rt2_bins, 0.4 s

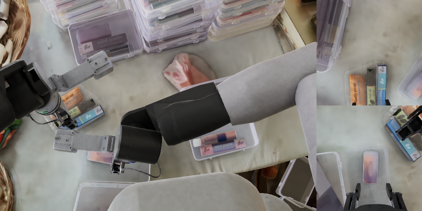R 218 112 65, 6 20 -98, 95 -32 -1, 52. L 334 215 64, 2 -7 -100, -92 -38 1, 59. Camera 108 35 1142, 18 -3 -98, -17 -99 0

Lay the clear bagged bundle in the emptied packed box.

0 128 132 127 128 126 125 72 131 129 128 128 128 124 37
